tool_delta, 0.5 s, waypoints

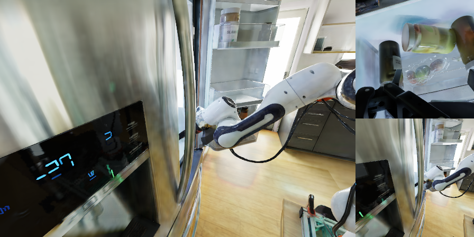R 6 446 681, -61 72 34, -62 -16 -77, 88. Camera 607, -1 43 90, 100 3 0

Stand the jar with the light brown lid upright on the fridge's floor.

R494499540511510574499
